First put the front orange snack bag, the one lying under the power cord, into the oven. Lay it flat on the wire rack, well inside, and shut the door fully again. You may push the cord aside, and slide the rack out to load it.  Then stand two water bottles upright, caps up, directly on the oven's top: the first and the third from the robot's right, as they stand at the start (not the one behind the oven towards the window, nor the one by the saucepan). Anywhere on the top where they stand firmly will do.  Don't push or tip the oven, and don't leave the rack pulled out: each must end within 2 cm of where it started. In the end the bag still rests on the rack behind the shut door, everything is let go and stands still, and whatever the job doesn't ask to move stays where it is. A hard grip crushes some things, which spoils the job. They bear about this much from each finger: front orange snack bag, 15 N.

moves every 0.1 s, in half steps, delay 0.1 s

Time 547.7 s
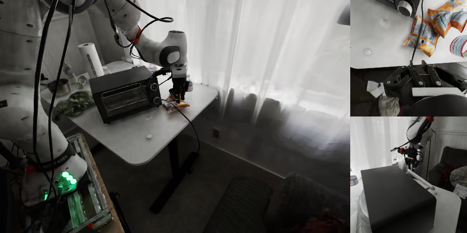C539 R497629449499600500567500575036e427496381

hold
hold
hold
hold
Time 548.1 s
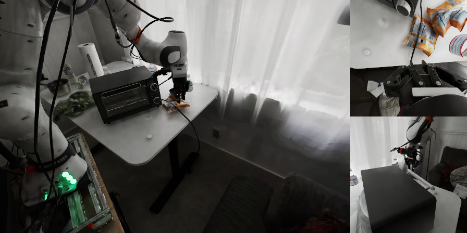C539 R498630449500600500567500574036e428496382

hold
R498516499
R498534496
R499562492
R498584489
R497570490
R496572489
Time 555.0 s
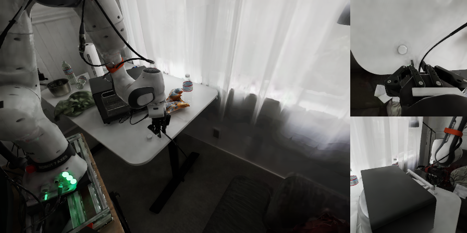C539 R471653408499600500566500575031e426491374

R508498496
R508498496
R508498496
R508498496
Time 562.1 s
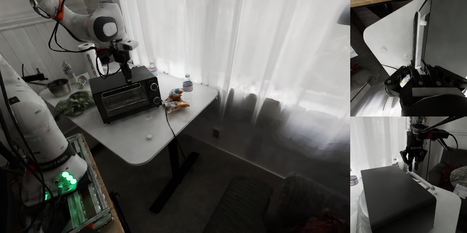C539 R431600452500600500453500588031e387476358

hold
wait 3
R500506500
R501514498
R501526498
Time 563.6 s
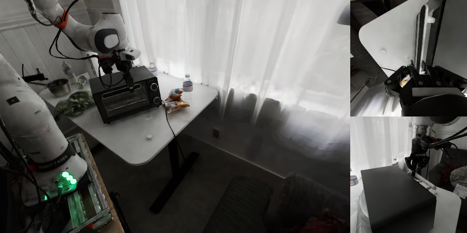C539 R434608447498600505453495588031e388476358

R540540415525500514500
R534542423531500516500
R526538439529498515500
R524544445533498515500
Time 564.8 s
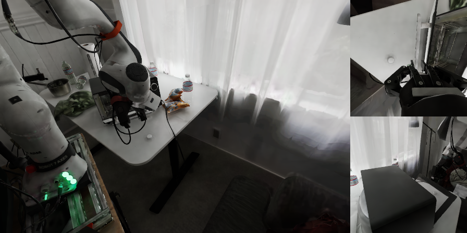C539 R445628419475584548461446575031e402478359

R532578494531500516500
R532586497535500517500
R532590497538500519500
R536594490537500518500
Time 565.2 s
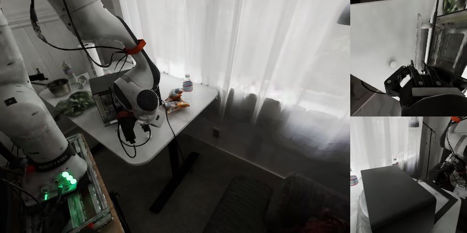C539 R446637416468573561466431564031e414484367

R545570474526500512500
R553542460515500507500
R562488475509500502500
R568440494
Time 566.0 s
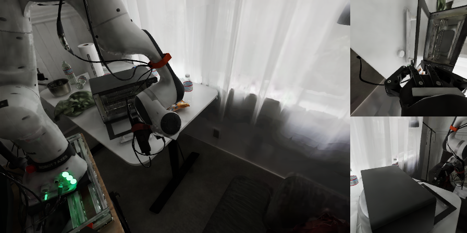C539 R461635412464562569470422554030e427490369

R566462578496500502495
R560484583495498504500
R560496586495498504500
R564506584493496502500
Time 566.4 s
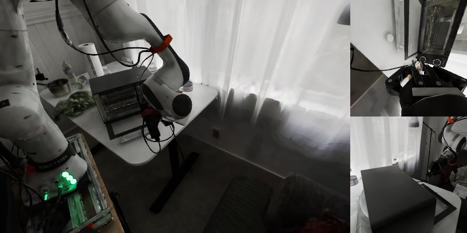C539 R470627422465562570469422554024e424488369

R550514563495498504500
R551518564493498502500
R556518568492498504500
R560516576493498502500
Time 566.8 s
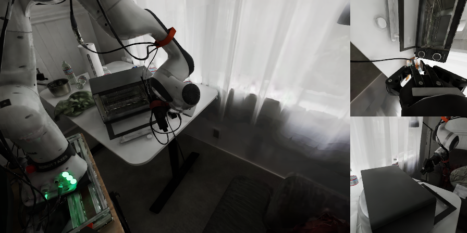C539 R477625431464563569468423555024e426491373

R552516567495498504500
R547518561495498504500
R540520553495498504500
R536518548495498504500
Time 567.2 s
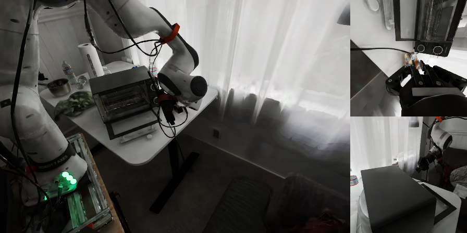C539 R484624440465564568467424556024e428494376

R530516546495498504500
R524516541495498504500
R520516536496498505500
R517516533496498505500
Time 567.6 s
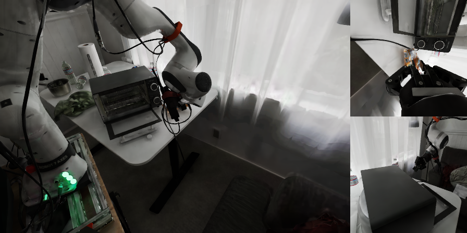C539 R489624444465565567467424556024e430496379

R517516531496498505500
R514516531496498505500
R514514531496498505500
R509514527496498505500
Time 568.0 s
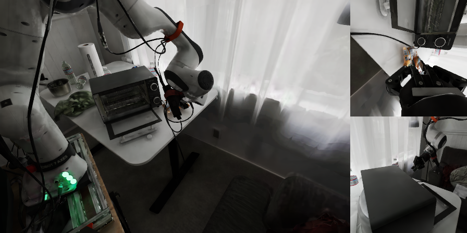C539 R491624447465566567467424557024e431497380

R506514522496498505500
R501516518496498505500
R501516516
R499514514
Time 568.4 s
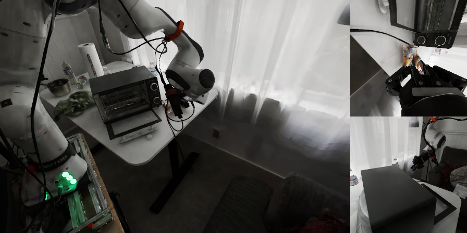C539 R492624448465566567467425557024e431498381

R499514514
R500510510
R501506506
hold
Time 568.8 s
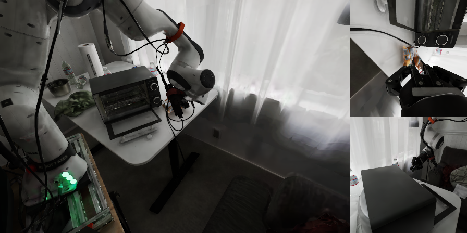C539 R492626450463566565468425558024e432500382

R501496498
R500494497
R500494497
R498496496
R498496496
R498496496
R498496496
R498496496
R498496496
R498496496
R498496496
R497496498
R497496498
R497496498
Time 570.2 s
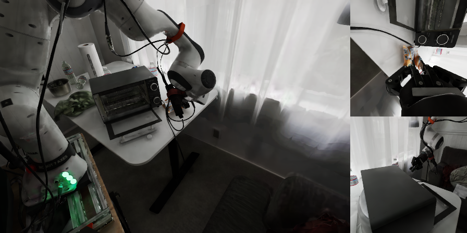C539 R492627450463566565468425558024e433500382

hold
hold
hold
hold
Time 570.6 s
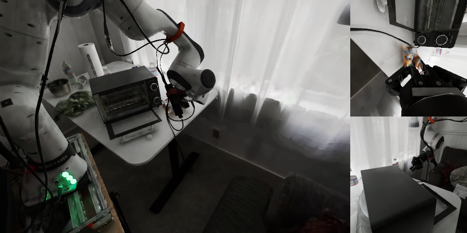C539 R492626449463566566468425558024e432500382

hold
R495518496508500503500
R492532491512500507500
R485558483522500511500
R485582481530502513500
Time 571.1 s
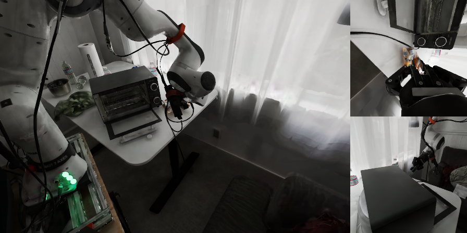C539 R490627448461564567470423556024e434501382

R491576488527502511500
R492582494527502511500
R494576501526502509500
R498566509524502508500
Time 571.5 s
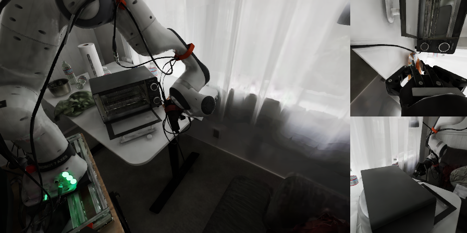C539 R486636443457552573476415547024e441507381

R500560520519502505500
R503552530516502502500
R503544535513502500500
R505536534510502500500
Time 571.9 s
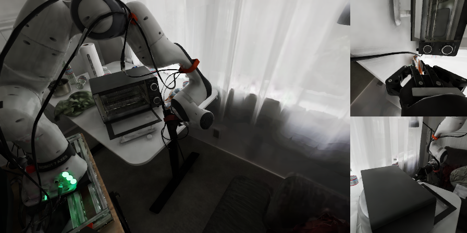C539 R483643443455545577479411540024e446513381

R506530532508502499500
R508526529507504498500
R508526529507504498500
R507526528504504498500
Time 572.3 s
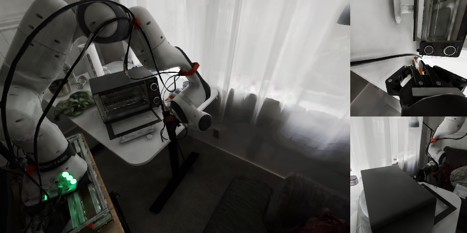C539 R481645445454543578480410538024e447516382

R505530529
R508530526
R510528523
R514528518
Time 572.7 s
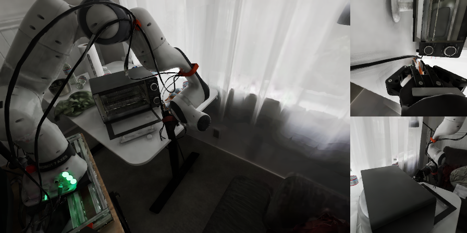C539 R480646447454542578481409537024e447516382

R515526517501504496500
R515526517501504496500
R515526517501504496500
R512524514
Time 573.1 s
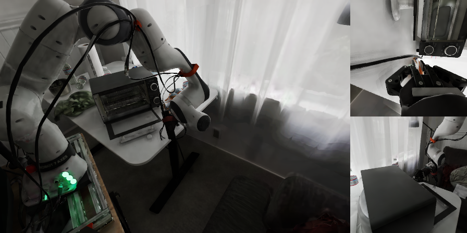C539 R480646448455542579481409537024e447517382

R507520510
R504512505
R502504501
hold
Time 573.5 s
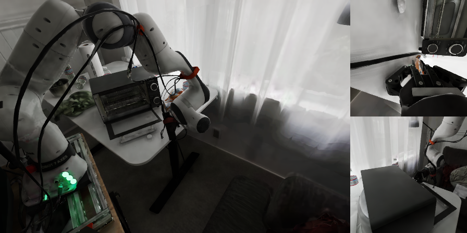C539 R482649449456542579480409537024e448519383

R500496500
R498496499
R498496499
R497496498
R500496497
R500496497
R500496497
R500496497
R500496497
R500496497
R497496498
R497496498
R496496499
R496496499
R496498499
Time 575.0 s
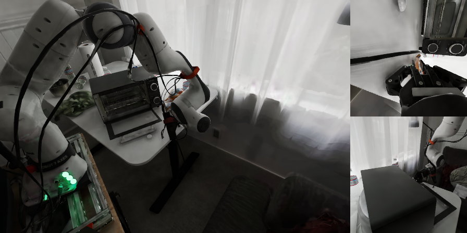C539 R482649449456542579479409537024e448519383

hold
hold
hold
hold
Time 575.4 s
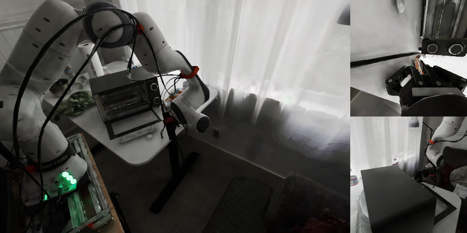C539 R481649449456542579480409537024e448519383

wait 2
R499500502
R496500505
R493500510
R489498514
R492498514
R491498516
R492498517
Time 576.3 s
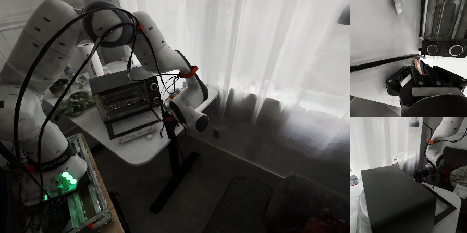C539 R480649451455543579479410537024e447519384

R492498514
R496500512
R498500509
R500500507
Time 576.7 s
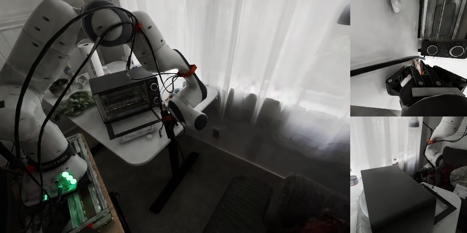C539 R479649452455543578479410537024e447518385

R501498506
R501498506
R501498506
R500498503
hold
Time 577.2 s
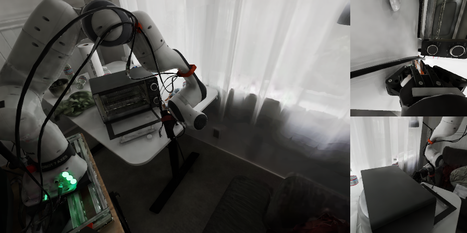C539 R479649453456543579479410538024e447518385

hold
R504498498
hold
hold
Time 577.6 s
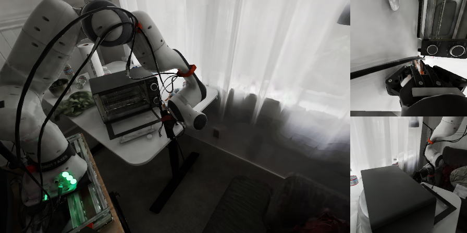C539 R479649453456543579480410537024e447518385

hold
hold
hold
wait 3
R500500500500498500478
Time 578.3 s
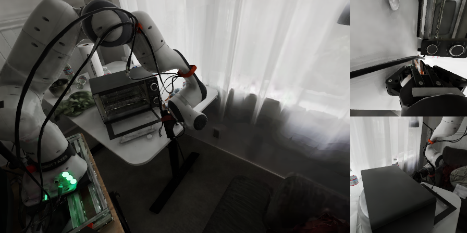C539 R479649453456542579480409537024e447518384

R500500500500498500478
R500500500500498500481
R500500500500498500492
hold
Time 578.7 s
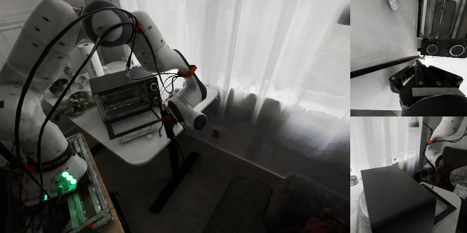C539 R479649453456542579480409537002e447518384

hold
hold
hold
hold
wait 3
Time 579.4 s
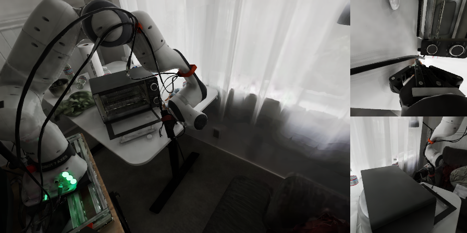C539 R479649453456543579479410537002e447518384

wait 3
R498502499500500500514
R498502499500500500506
hold
R498502499500500500494
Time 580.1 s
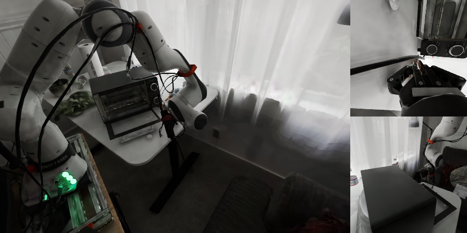C539 R479648453456542579479409537011e447518384

hold
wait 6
R500502500500500500493
R500502500500500500493
R500502500500500500495
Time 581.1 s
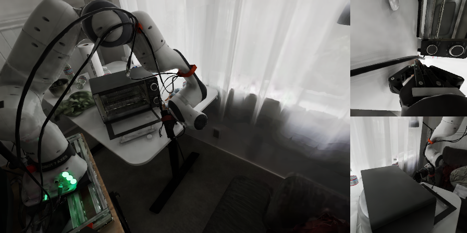C539 R479649453456542579480409537003e447518384

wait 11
R509488492
R518478483
R531456469
R541438456
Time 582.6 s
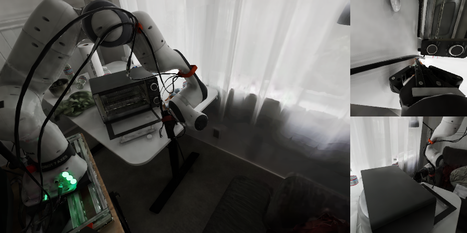C539 R480648451456542579480409537001e447518384

R531412443
R517394435
R473390429
R433392426502500501499
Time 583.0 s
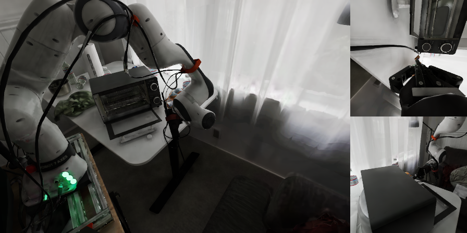C539 R485640444455543578478410537001e446513381

R404414432
R392434437502496501499
R390450443503494500499
R393462446502492497499
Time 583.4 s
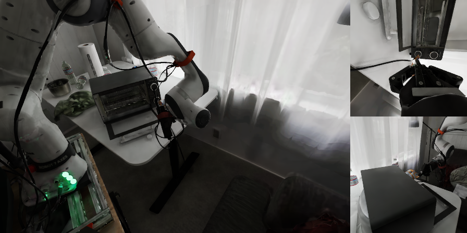C539 R475630435453542578480409537001e440503375

R396470448501492496499
R399472448501492496499
R399474448502492494499
R402476448500492493499
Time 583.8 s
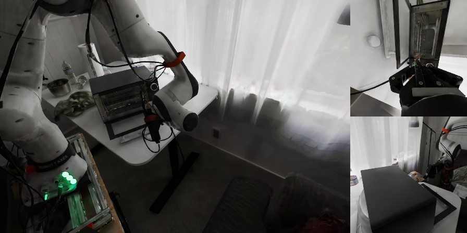C539 R461628428449541576480409535001e435497372

R402476448500490493499
R403476449499490492499
R403478449499490492499
R403478449499492492499
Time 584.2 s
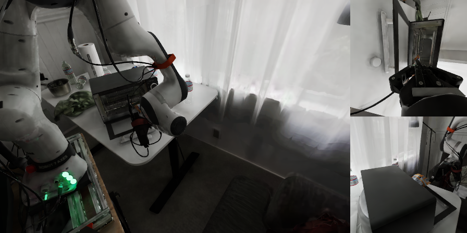C539 R447627421445540573479408534001e430492369

R399478461499492492499
R396480471499492492499
R399480484500492490499
R409484514500492490499
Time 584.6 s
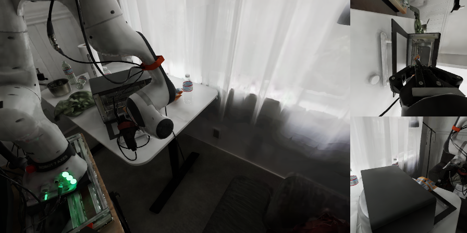C539 R433625416442540572478408533001e425488366

R418486541500494490499
R432490559499496492499
R440494572499498492499
R446496577499500492499
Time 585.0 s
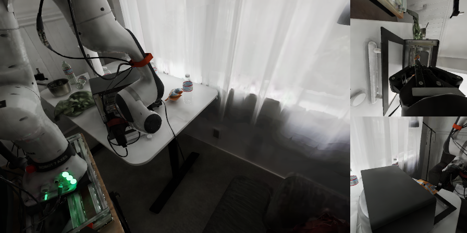C539 R422624422440539570476408531001e420485366

R452498576498502493499
R455498576498502493499
R453498578496502492499
R457498573495502494499
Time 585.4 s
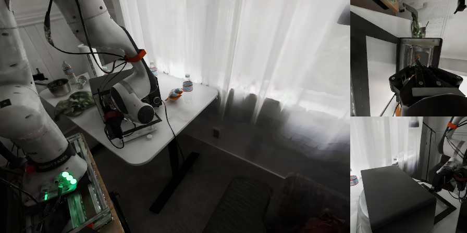C539 R414624434440539570475408531001e416485371

R461502568496502495499
R469504560496502495499
R478506551496502495499
R487508540495502496499
